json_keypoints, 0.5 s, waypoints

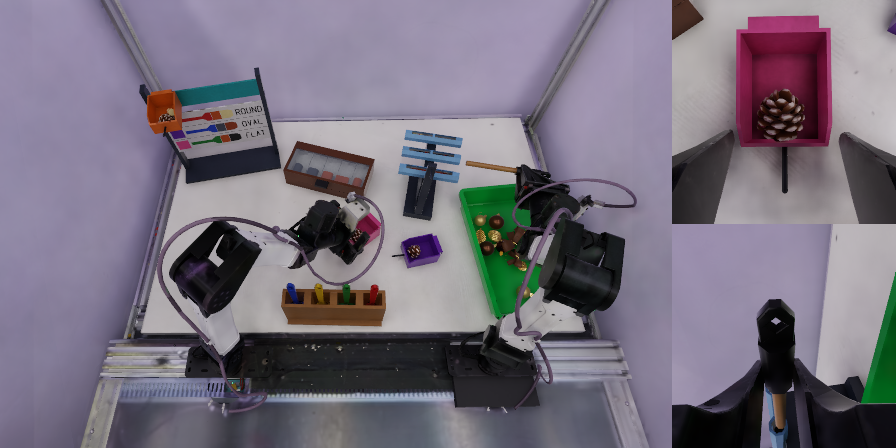R 430 -432 163, 97 -23 -13, -12 2 -99, 22. L 317 14 39, 50 -62 -60, -78 -63 0, 86. Camera -157 29 973, 48 2 -88, 0 -100 -3
{"right": {"points": [314.0, -404.6, 177.8, 432.5, -432.2, 183.5, 427.4, -431.3, 142.0]}, "left": {"points": [257.1, 88.1, 111.4, 275.5, -19.7, 38.8, 358.5, 46.8, 38.9]}}

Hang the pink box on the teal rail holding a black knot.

{"right": {"points": [314.0, -404.6, 177.8, 431.2, -432.0, 172.6, 428.7, -431.6, 152.8]}, "left": {"points": [271.6, 71.5, 99.9, 291.2, -38.0, 30.1, 374.4, 28.6, 30.4]}}
